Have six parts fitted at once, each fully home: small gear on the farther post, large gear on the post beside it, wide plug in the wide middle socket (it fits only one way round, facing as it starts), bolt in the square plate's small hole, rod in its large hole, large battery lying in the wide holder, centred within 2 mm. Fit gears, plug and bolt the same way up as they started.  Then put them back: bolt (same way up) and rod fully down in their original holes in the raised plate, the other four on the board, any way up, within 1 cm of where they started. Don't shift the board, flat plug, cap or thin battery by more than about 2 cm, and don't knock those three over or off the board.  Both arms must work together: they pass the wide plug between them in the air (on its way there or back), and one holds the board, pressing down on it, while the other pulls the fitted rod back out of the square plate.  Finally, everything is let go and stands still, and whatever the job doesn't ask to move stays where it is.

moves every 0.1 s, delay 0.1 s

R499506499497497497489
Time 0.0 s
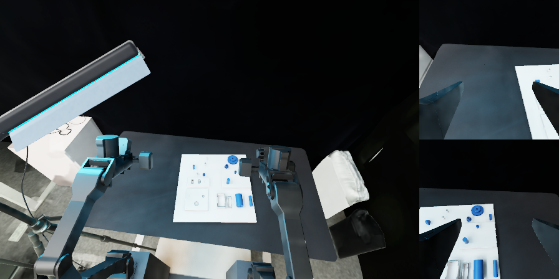C549 R550639350504560580600501494086 L425641359505562578600500494086

R497512498494494494490
R497515497493492492500
R498508498496494495500
R498508498496494495500
R498512498495493494500
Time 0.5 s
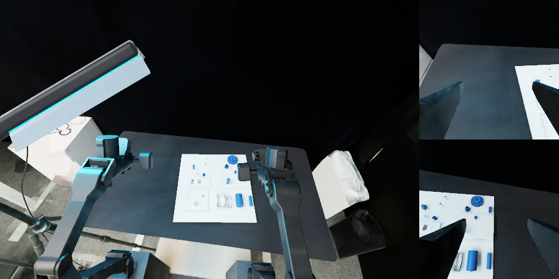C549 R549644349502567574600492504075 L425641359505562578600500494086

R498515497494492492500
R498509498496495495500
R498509498496495495500
R498511498495492494500
R497514497493491493500
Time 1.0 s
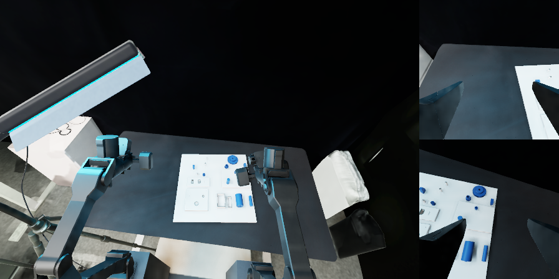C549 R548650348500573568597483518075 L425641359505562578600500494086

R498510498496494495500
R498508499496494496500
R498511498495492495500
R498514498494490494500
R498510498496494496500
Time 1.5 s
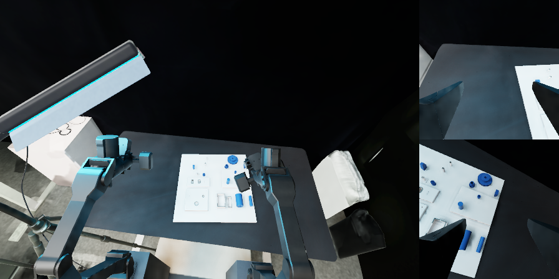C549 R547656347498579562592477531075 L425641359505562578600500494086

R498509498496494496500
R498511497495492495500
R497515497494490494500
R498509498496494496500
R498509498496494497500
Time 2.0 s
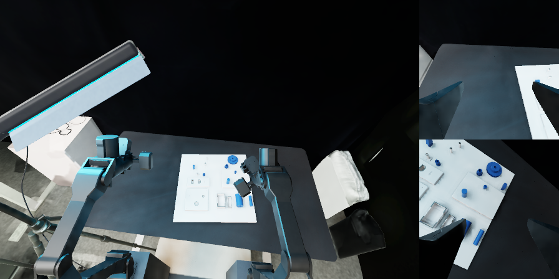C549 R545662346496584554585474547075 L425641359505562578600500494086

R498511498495491496500
R498514498494490495500
R498509498496493497500
R498510498496493497500
R498512498496491496500
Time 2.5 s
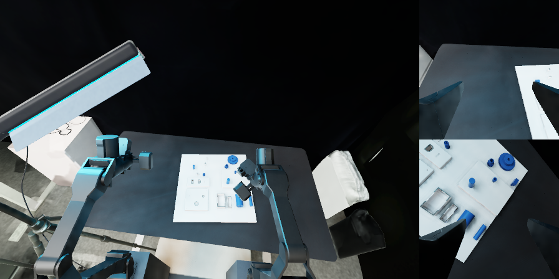C549 R544667345494588547577474558075 L425641359505562578600500494086

R497515497495489495500
R498509498496493497500
R497509498496493498500
R497511498495491497500
R498513497495489496500
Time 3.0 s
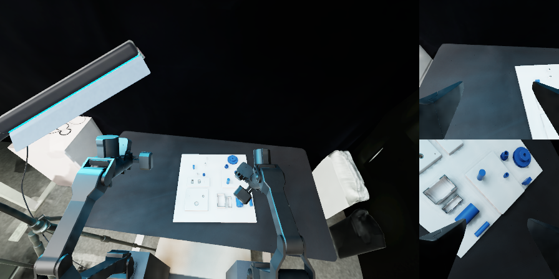C549 R543673344493592539566475570075 L425641359505562578600500494086

R499509498497493498500
R498509498496492498500
R497512498495490498500
R497514497495489497500
R498509498497493498500
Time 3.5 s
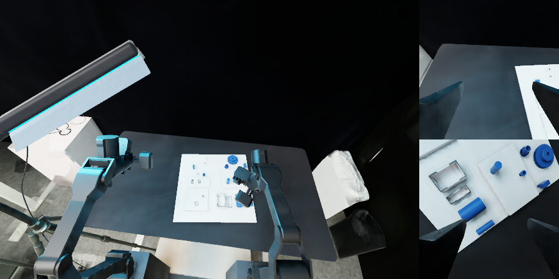C549 R541679343491595530551479584075 L425641359505562578600500494086

R498510498496493498500
R497511498495490498500
R497514497494488498500
R499508499497492499500
R498508499497493499500
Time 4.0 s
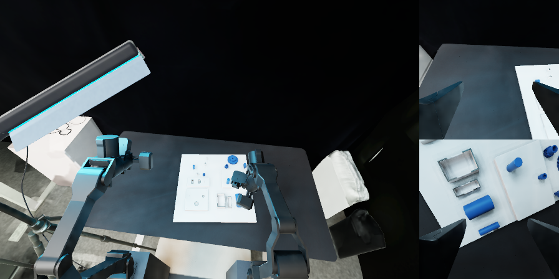C549 R540685341489597521537485592075 L425641359505562578600500494086

R497510498497492499500
R497512497496490499500
R498510497496491499500
R498509498496492499500
R498507499497493499500
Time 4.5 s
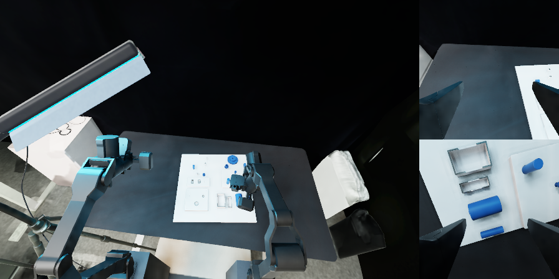C549 R539690340488599513524490597075 L425641359505562578600500494086

R498507499498493500500
R499506499498494500500
R499506499498495500500
R499505499498496500500
R499504499498496500500
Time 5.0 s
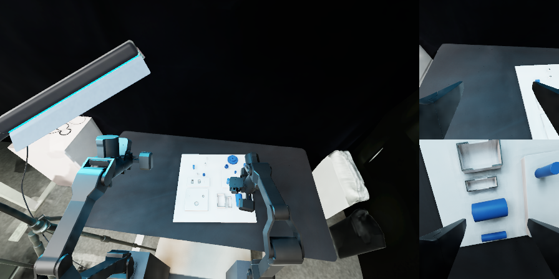C549 R538693339487599508515494599075 L425641359505562578600500494086

R499503500499496500500
R499503500499496500500
R499504499499496500500
R499504499498496500500
R498504499498496500500
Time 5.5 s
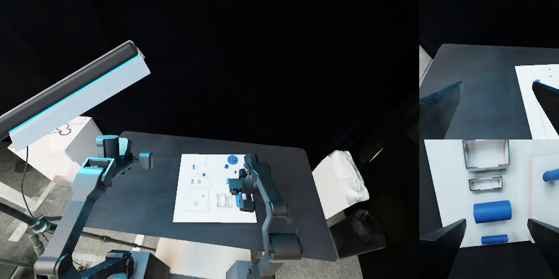C549 R538695339486599504508497600075 L425641359505562578600500494086

R498504499499496500500
R498504499499496500500
R499504499498496500500
R499504500498496500500
R499503499499497500500
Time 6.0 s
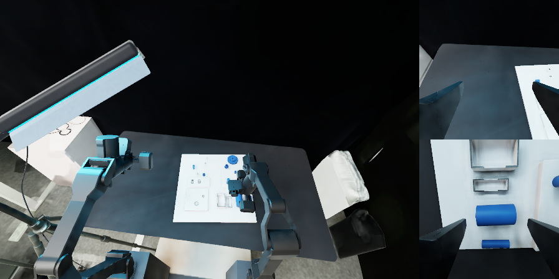C549 R537698338486599500501501600075 L425641359505562578600500494086

hold
hold
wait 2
R500502501
R499503501500499500500
R499504502
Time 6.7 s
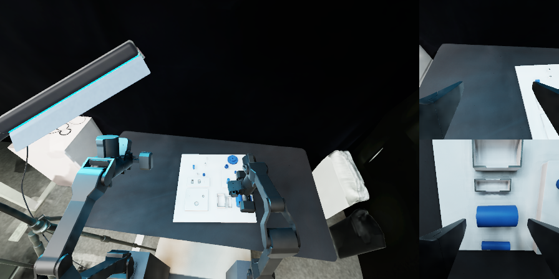C549 R537699338486599499500501600075 L425641359505562578600500494086

R499505501501498500500
R499504501
R500504500
R500504500
R500505500
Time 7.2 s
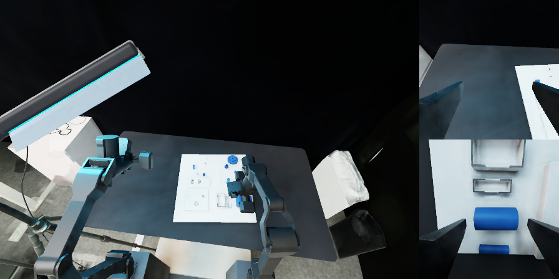C549 R536701338486599500498500600075 L425641359505562578600500494086

R500505500
R500505500
R500505500
R500504500
hold
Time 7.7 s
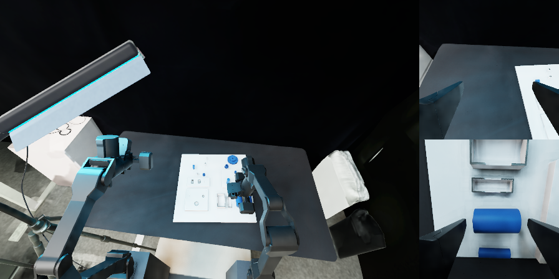C549 R536703338486599500498500600075 L425641359505562578600500494086

hold
hold
hold
R500501500499500500460
R500501500499500500460
R500500500500500500460
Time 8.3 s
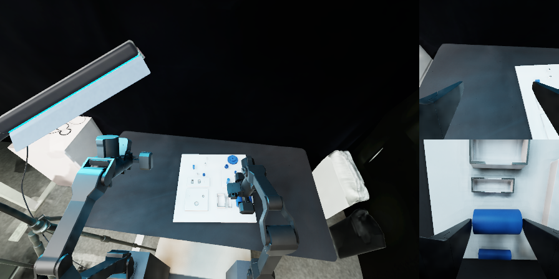C549 R536703338486599499498501600054 L425641359505562578600500494086

R501495501502500499460
R500497500501500500460
R500498500500500500460
R498493500500501500490
R497487500
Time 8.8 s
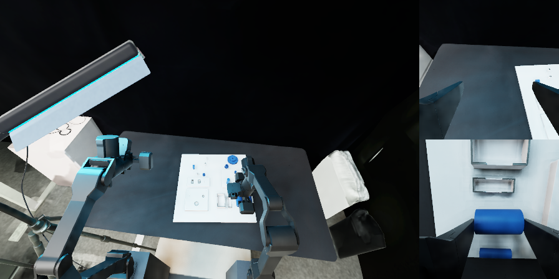C549 R536703338486599499498500600054 L425641359505562578600500494086

R498489501
R494491500
R490492500500501500490
R487490500
R488490500
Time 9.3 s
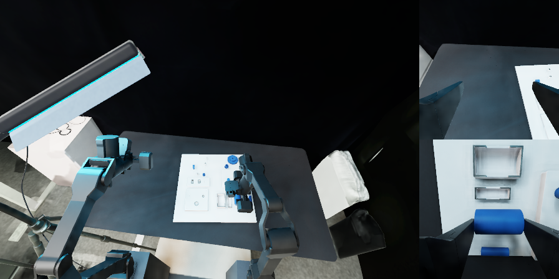C549 R532697338486599499500501600054 L425641359505562578600500494086

R490491500
R489494501
R486497500
R486497500
R487498500
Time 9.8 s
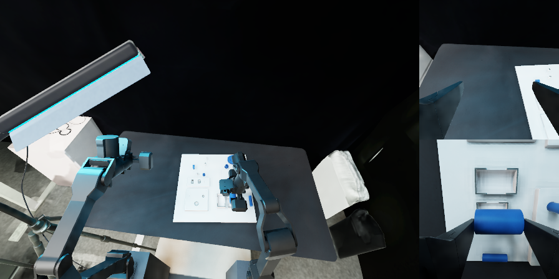C549 R527695338486599500500500600054 L425641359505562578600500494086

R489498500
R490498500
R490497501
R491498501
R493499500
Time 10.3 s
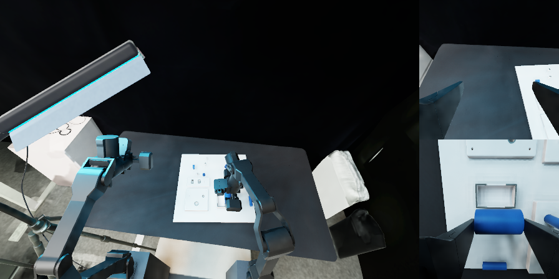C549 R521694338486599500500500600054 L425641359505562578600500494086

R494500500
R494501500
R495501500
R495501501
R496501501
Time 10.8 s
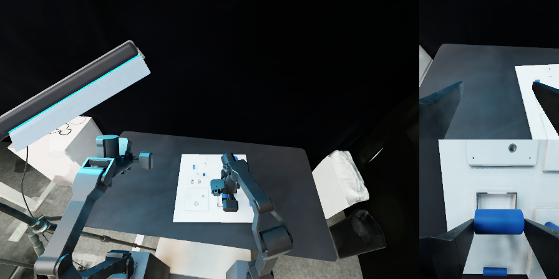C549 R518695338486599499500500600054 L425641359505562578600500494086

R496501501
R496501500
R495501500
R495501500
R496501501
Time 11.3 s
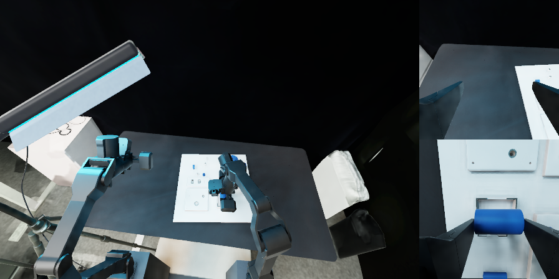C549 R516695338487599499500501600054 L425641359505562578600500494086

R496501501
R495501500
R496501500
R497500501
hold
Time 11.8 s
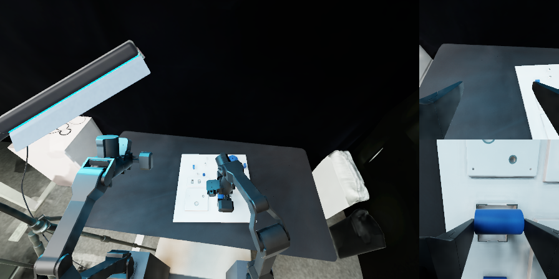C549 R514696338487599500500500600054 L425641359505562578600500494086

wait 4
R500502500
R500506499500501501490
R501505499
R501504500
R500504500
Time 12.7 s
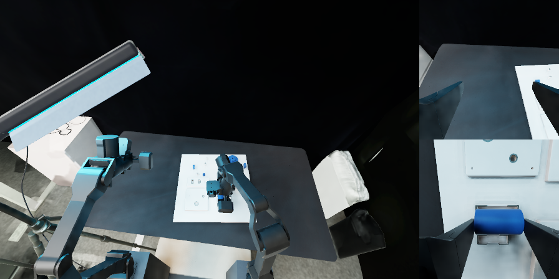C549 R514698338486599500501500600054 L425641359505562578600500494086

R500505500
R500506499
R500506499
R500503500
R499503500
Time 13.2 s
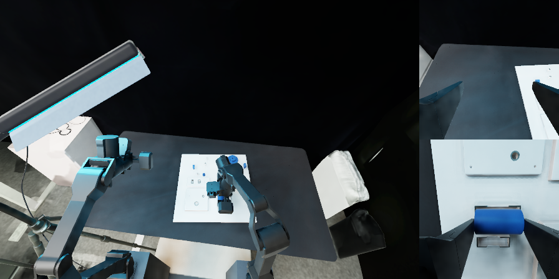C549 R514700338486599500501500600054 L425641359505562578600500494086

R500504500
R500505499
R500505499
R500505499
R500505500
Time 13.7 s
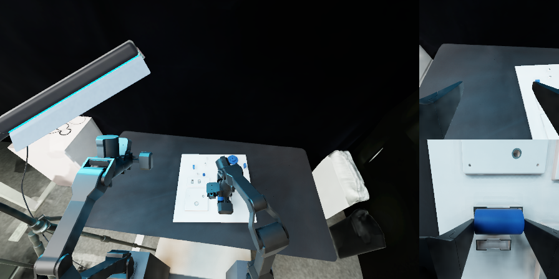C549 R514702338486599500501500600054 L425641359505562578600500494086

R500504500
hold
hold
hold
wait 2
R500499500500500500515
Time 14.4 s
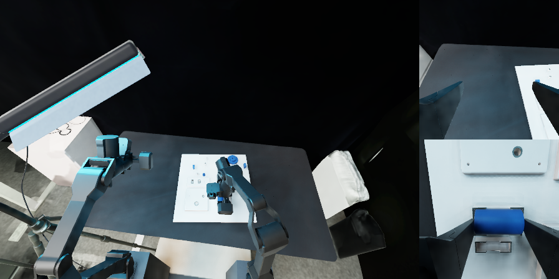C549 R514703338486599500501500600053 L425641359505562578600500494086

R500500500500500500515
R500500500500500500515
hold
hold
hold
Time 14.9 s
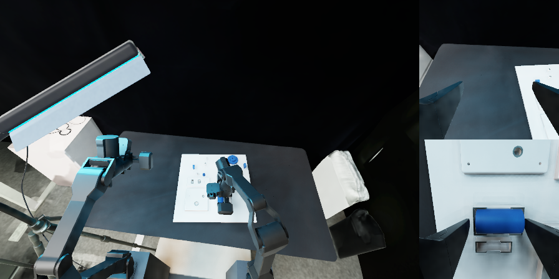C549 R514703338486599500501500600067 L425641359505562578600500494086

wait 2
R500493500
R500488499
R501490501
R501492505501504500500
R501490510502509500500
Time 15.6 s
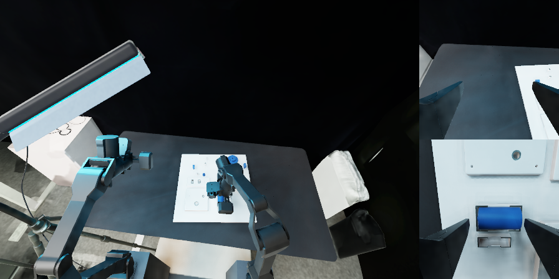C549 R514699338486599500502500600067 L425641359505562578600500494086

R502489511503511500500
R502492508502508500500
R502495509502508501500
R502494512502510501500
R503494514502512501500
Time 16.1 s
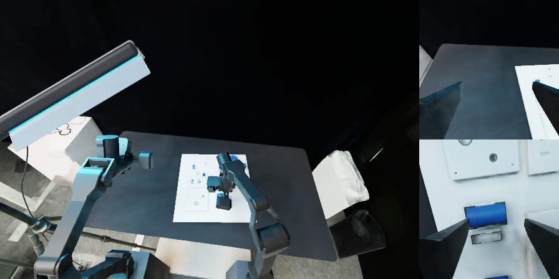C549 R515696343486599506519496598067 L425641359505562578600500494086

R502496511502508500500
R503497510502508500500
R502497513502509501500
R503495516503511502500
R503497511502509501500
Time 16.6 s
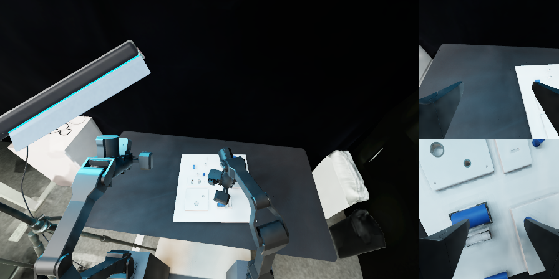C549 R516694349486598512535493593067 L425641359505562578600500494086

R502498511502509501500
R503498513502510501500
R503498516503511502500
R503498511502508501500
R503499512502508501500
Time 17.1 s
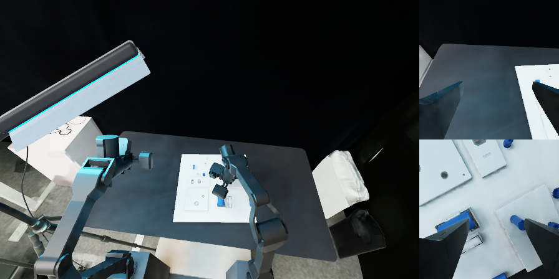C549 R518693355487597518550491586067 L425641359505562578600500494086

R503499513502510502500
R503498515503511502500
R503499512502509501500
R503500512502508501500
R503500513502509502500
